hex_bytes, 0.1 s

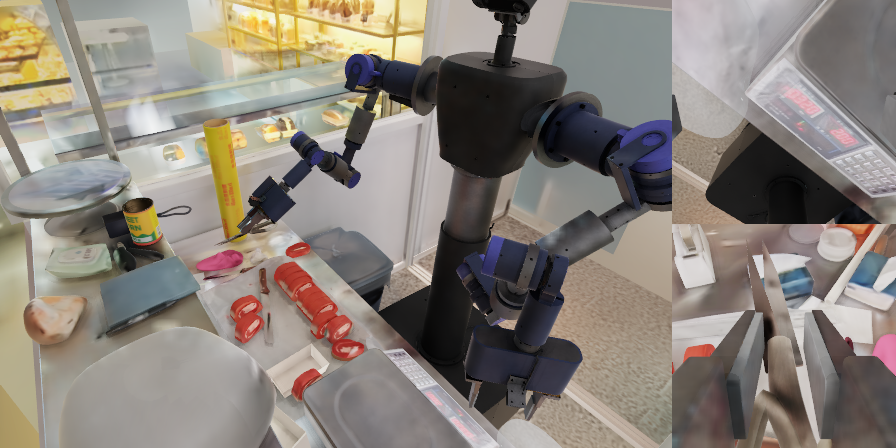R -281 703 1009, -71 59 -39, -48 0 88, 18. L 296 683 419, -2 100 -1, -97 -2 23, 90. Camera 948, 0 56 83, 100 0 0

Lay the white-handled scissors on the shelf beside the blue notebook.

8D974180F800800800FF8800800800800800800012
